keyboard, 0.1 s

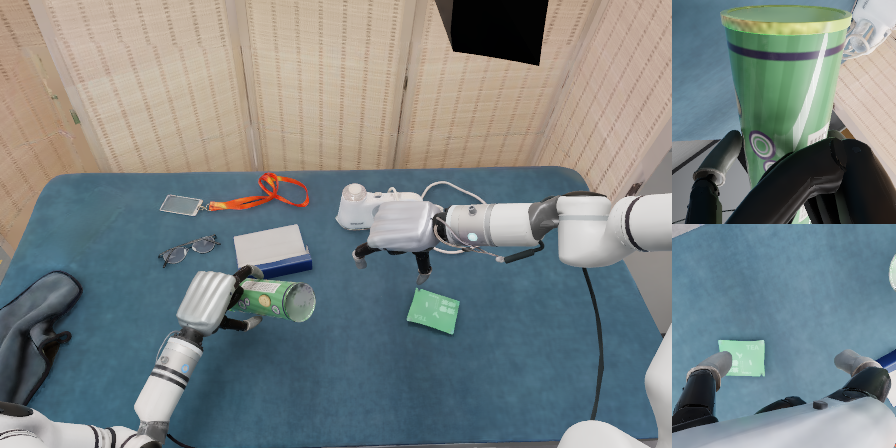R 102 680 483, -1 100 0, -95 -1 31, 84, tips 13 76 139, 6 147 157, -7 76 90, -25 81 80, -43 81 72. L -131 789 495, 84 45 31, 2 -59 81, 65, tips 15 81 134, 32 133 151, 30 76 89, 42 82 72, 60 82 66. Camera 937, 1 76 65, 100 -2 0

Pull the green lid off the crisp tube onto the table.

R> x1 L> d5 r1 s1 i4 e1 j6 x44
